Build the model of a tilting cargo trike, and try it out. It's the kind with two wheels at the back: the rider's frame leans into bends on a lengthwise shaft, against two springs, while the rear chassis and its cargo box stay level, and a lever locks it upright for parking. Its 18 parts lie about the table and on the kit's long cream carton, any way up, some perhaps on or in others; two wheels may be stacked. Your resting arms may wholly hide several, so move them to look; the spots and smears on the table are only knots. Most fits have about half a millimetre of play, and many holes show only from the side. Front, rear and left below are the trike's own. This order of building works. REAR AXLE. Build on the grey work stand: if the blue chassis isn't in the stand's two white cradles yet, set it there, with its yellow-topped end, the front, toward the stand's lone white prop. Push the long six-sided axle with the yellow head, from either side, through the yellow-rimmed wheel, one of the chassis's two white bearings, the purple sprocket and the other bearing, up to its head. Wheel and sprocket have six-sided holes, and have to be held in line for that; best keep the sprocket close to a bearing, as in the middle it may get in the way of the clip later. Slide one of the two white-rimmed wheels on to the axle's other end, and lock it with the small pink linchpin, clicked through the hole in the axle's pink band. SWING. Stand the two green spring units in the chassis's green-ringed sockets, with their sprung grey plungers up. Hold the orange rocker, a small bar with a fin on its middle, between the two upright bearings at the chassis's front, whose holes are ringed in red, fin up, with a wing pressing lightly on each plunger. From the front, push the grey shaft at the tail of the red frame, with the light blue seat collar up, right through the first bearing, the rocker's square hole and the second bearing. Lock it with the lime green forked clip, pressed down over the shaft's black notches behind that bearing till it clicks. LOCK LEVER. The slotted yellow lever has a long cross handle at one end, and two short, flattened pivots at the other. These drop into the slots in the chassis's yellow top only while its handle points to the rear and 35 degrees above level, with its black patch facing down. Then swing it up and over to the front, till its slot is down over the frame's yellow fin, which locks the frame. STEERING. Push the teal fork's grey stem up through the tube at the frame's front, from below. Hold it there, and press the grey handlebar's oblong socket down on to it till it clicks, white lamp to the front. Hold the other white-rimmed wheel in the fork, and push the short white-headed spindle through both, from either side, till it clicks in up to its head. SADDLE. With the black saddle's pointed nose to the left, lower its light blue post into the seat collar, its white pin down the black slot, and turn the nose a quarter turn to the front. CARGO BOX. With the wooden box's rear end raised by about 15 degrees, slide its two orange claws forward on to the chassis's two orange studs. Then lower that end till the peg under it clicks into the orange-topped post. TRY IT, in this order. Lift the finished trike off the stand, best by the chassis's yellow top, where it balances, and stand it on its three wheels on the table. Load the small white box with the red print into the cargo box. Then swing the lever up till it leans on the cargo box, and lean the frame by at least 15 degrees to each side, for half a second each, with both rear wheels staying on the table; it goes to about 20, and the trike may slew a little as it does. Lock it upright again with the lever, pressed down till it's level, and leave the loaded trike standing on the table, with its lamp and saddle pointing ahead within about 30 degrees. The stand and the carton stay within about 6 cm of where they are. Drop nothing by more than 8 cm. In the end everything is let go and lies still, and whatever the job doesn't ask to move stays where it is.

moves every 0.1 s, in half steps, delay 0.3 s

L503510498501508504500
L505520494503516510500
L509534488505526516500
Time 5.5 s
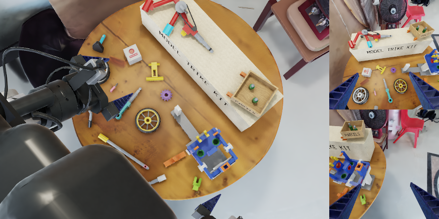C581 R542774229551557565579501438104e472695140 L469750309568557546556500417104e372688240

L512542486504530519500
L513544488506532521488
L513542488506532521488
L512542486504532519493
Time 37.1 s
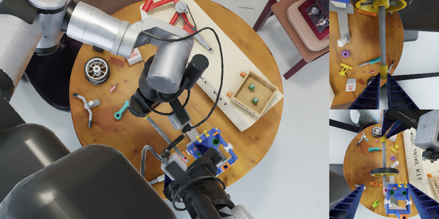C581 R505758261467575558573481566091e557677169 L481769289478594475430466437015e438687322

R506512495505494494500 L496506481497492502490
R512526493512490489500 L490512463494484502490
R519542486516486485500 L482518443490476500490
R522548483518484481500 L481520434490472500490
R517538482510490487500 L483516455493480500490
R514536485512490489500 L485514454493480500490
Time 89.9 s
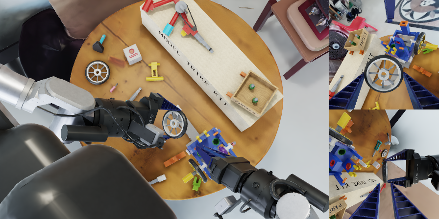C581 R517759265434559547431428492024e528708175 L505770281582557496464545419079e392698303

L513490488505512496490e509498508
L512490486505510496490
L510492493503508498490
L508492491502508499490
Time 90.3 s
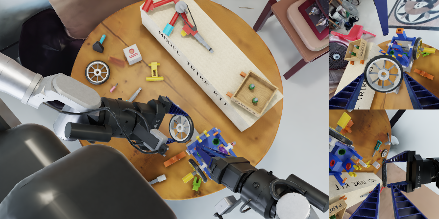C581 R517759265434559547431428492024e528708175 L507768278582556491458548423079e395698306

L508492494503506498490
L507494492503506498490
L508494491502506499490
L507494492502506499490
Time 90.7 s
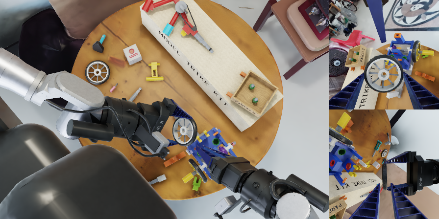C581 R517759265434559547431428492024e528708175 L509766277582555488454551427079e397697308

L503496498
hold
hold
hold
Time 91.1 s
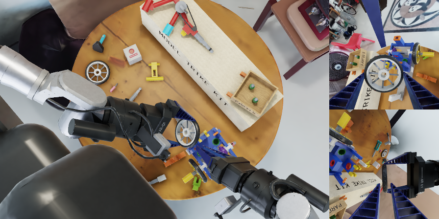C581 R517759265434559547431428492024e528708175 L511765275582555485453552429079e399697309

hold
R492508506
R487514512
R482514513499498498500
R486512511
R490508510
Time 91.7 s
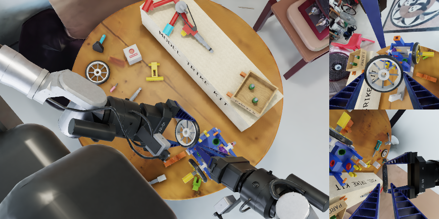C581 R516760266434559547431428493024e528709175 L511765275582555485452553430079e399697309

R490508507
R492508506
R490508507
R490508507
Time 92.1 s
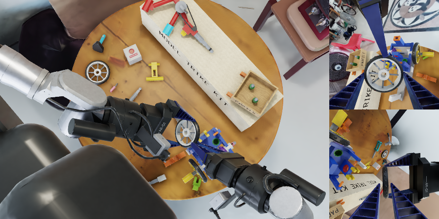C581 R514762268434560546430429493024e527709177 L511765275582555485452553430079e399697309

R492506506
R494504502500500500476
R497504502502500499476
R497502502502500499489
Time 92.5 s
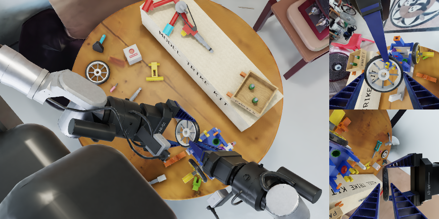C581 R513763269434559546430429493024e526710178 L511765275582555485452553430079e399697309

R497502500500500500489
R497502500499500498489
hold
hold
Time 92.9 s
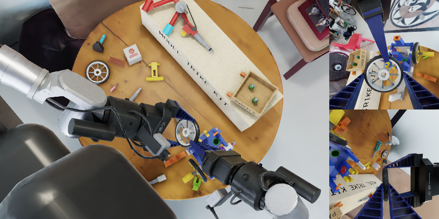C581 R512763269434559546430429493012e526710178 L511765275582555485452553430079e399697309

hold
hold
L502500499500500500514
L502500499500500500509
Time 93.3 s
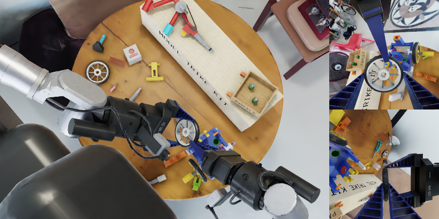C581 R512763269435560546430429493012e526710178 L510765275582555485452553430079e399697309

L502498499500500500507
hold
hold
L498504501
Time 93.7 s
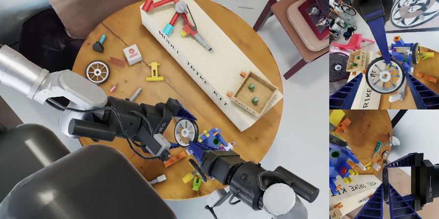C581 R512764269435560546430429493012e526710178 L511765275582555485452553430088e399697310

L474486505
L450468507
L465476506
L491490502
hold
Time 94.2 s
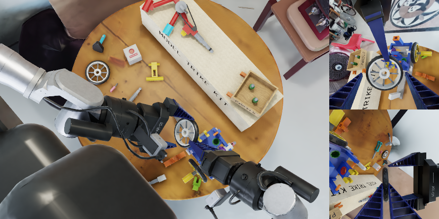C581 R512764269435560546430429493012e526710178 L506762276582555485452553430088e396695310

hold
hold
R520498507500494493490 L499508496505506496500
R541496514501488484490 L499516488511512492500
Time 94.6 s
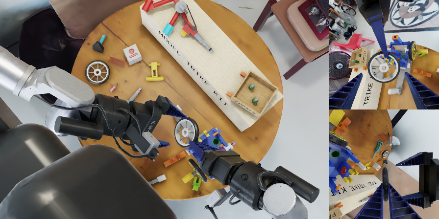C581 R512764269435560546430429493012e527709179 L505761276582555485452553430088e393693310

R561496521500484477490 L500526483514518489500
R566498521499482476490 L498530481516520488500
R553498517500486480490 L498526487511514492500
R552500516499484478490 L496528485511516492500
R562502516498482474490 L500528483516520488500
